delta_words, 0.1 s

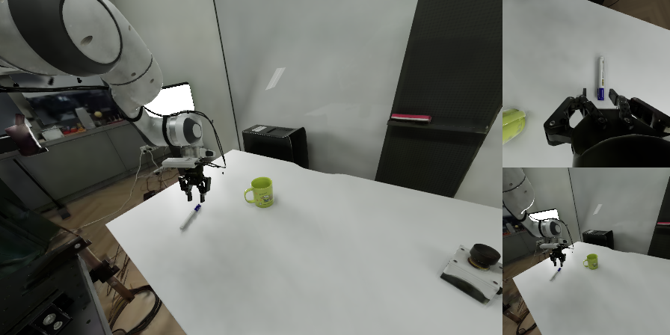R -289 448 579, -9 92 -37, -96 2 29, 57. Camera 508, -7 49 87, 99 14 0

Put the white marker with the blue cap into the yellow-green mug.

R left 13 down 25 away 10 tipleft 1 close 1
